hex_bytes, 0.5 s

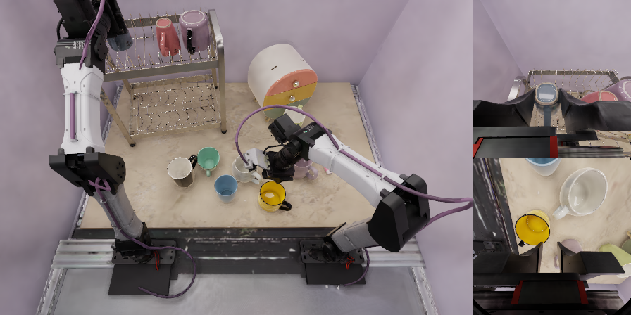R 134 729 336, -37 93 -1, -10 -2 99, 33. L -353 404 670, -17 14 98, 98 -2 17, 52. Camera 858, 0 87 49, 100 -1 0

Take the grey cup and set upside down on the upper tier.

7FF8077F37F57F68049D67FE8018008097FC804DFB
